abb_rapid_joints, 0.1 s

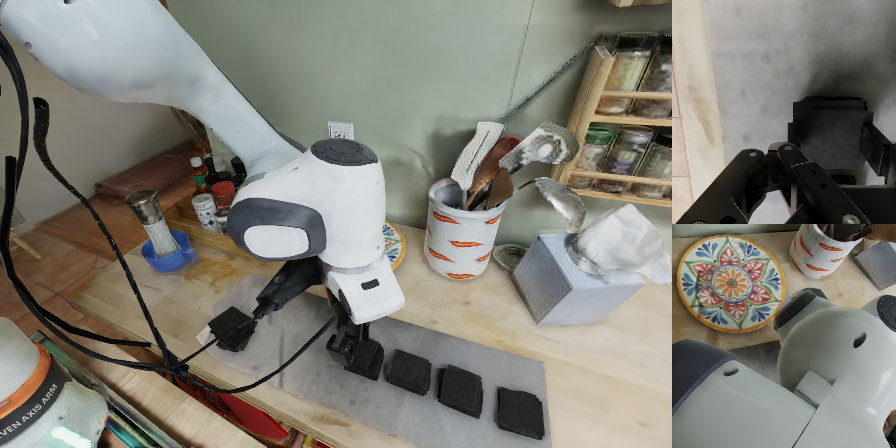R joints -13 13 -35 -139 16 150 22, 310 -377 43, -1 0 -100, 100 7 -1, 49. Camera 34 -536 524, 68 44 -58, 49 -87 -7
MoveAbsJ [-13.1,13.4,-35.4,-139.4,16.3,150.0,22.2], vmax, fine, tool0;
g_MoveTo 49.1;

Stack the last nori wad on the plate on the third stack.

MoveAbsJ [-14.9,15.6,-33.7,-137.7,19.6,150.1,18.8], vmax, fine, tool0;
g_MoveTo 33.7;
